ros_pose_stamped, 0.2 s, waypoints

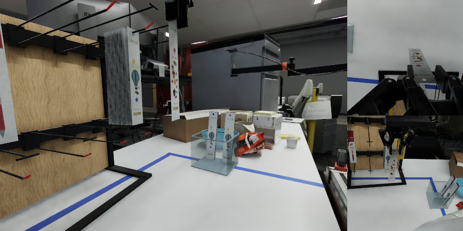R 357 123 395, -2 0 -100, -11 99 1, 33. Camera 191 398 267, 54 -83 -13, -84 -54 -2
pose: {position: {x: 0.3571, y: 0.1234, z: 0.3946}, orientation: {x: 0.053, y: -0.999, z: -0.002, w: 0.012}}
gripper: {position: 0.0327}

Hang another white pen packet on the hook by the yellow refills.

pose: {position: {x: 0.3651, y: 0.1297, z: 0.3952}, orientation: {x: 0.044, y: -0.999, z: -0.001, w: 0.000}}
gripper: {position: 0.0001}
